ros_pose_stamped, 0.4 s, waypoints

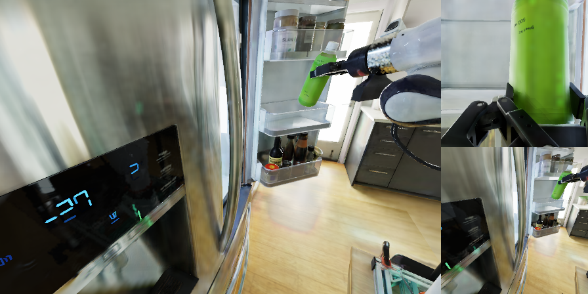R 411 -268 562, 80 -55 -25, 57 82 0, 58. Camera 322 455 607, 52 -74 -43, -82 -57 -3
pose: {position: {x: 0.4107, y: -0.2682, z: 0.5625}, orientation: {x: 0.235, y: 0.756, z: -0.182, w: 0.583}}
gripper: {position: 0.0584}

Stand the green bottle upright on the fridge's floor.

pose: {position: {x: 0.4141, y: -0.2701, z: 0.5510}, orientation: {x: 0.233, y: 0.764, z: -0.185, w: 0.573}}
gripper: {position: 0.0180}
